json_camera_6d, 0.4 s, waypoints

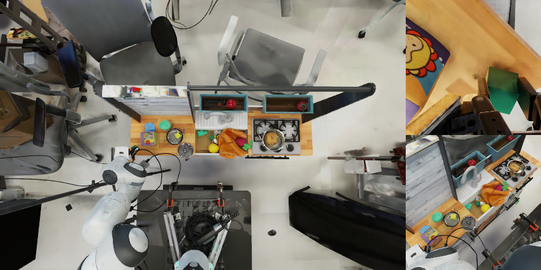R -401 93 1155, -3 -25 97, -74 66 15, 32. Camera 1308, 0 -10 -99
{"arm": {"position": [-0.401, 0.093, 1.155], "rotation": [0.674, 0.710, 0.204, -0.738, 0.658, 0.152], "gripper": 0.032}}

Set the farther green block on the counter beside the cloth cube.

{"arm": {"position": [-0.404, 0.088, 1.162], "rotation": [0.684, 0.700, 0.207, -0.729, 0.669, 0.147], "gripper": 0.054}}
